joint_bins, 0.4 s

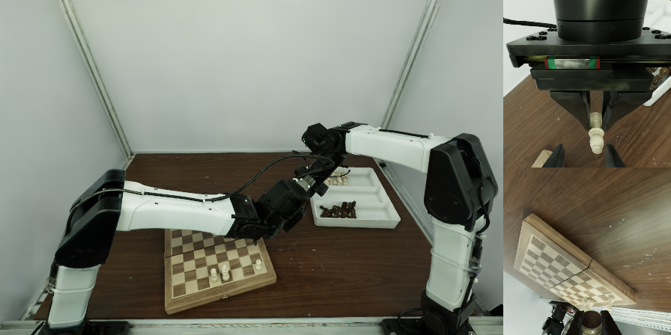R joints 30 111 93 -60 -31 68, 315 -120 134, -10 53 -84, -59 -71 -38, 16. L joints -72 120 92 -8 -40 2, 279 -96 168, 80 -38 -46, -57 -71 -40, 33. Camera -177 6 656, 78 0 -63, -1 -100 -1

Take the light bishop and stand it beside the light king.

128 128 128 128 128 128 0 131 134 134 129 130 129 92
